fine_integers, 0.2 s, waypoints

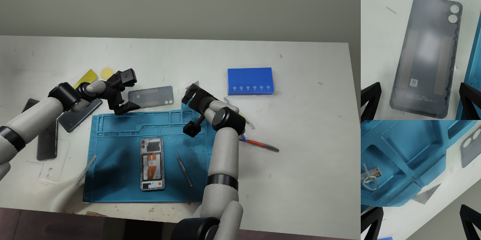R 586 -268 37, 57 35 -74, 24 79 56, 89. L 585 -41 32, 22 -54 -81, -93 -38 0, 89. Camera 277 -301 760, 30 12 -95, 9 -99 -9
58562,-26767,3707,5531,24717,6736,8883,58517,-4051,3224,22458,-15153,7209,8851

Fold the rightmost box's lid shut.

58292,-26056,3406,5597,24734,6852,8964,58387,-4160,3088,22473,-15140,7171,9000
